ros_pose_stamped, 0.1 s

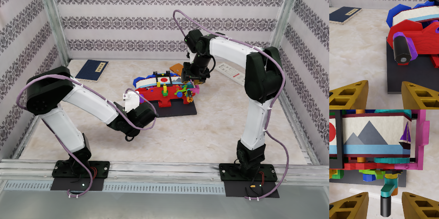R 332 -103 162, 31 21 -93, 14 -98 -17, 34. L 233 133 93, 92 12 -36, 12 -99 -2, 33. Camera -534 -14 820, 73 2 -69, 2 -100 0
right_pose: {position: {x: 0.3322, y: -0.1027, z: 0.1615}, orientation: {x: -0.980, y: -0.053, z: -0.163, w: 0.096}}
right_gripper: {position: 0.0344}
left_pose: {position: {x: 0.2333, y: 0.1333, z: 0.0925}, orientation: {x: -0.824, y: -0.044, z: -0.563, w: 0.040}}
left_gripper: {position: 0.0331}

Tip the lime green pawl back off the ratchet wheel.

right_pose: {position: {x: 0.3332, y: -0.1018, z: 0.1603}, orientation: {x: -0.980, y: -0.055, z: -0.163, w: 0.098}}
left_pose: {position: {x: 0.2332, y: 0.1334, z: 0.0926}, orientation: {x: -0.825, y: -0.044, z: -0.562, w: 0.040}}
left_gripper: {position: 0.0336}
